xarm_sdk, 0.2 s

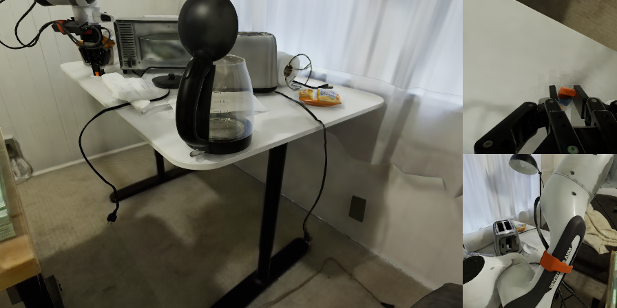R 416 495 30, 1 -1 -100, -42 91 -2, 25. Camera 117 -645 273, 57 67 -47, 77 -63 3
arm.set_servo_cartesian([416.2, 495.0, 29.9, -179.0, 0.2, -155.2])
arm.set_gripper_position(238)

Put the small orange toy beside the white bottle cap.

arm.set_servo_cartesian([420.6, 508.0, 19.0, -179.6, 0.0, -155.6])
arm.set_gripper_position(0)
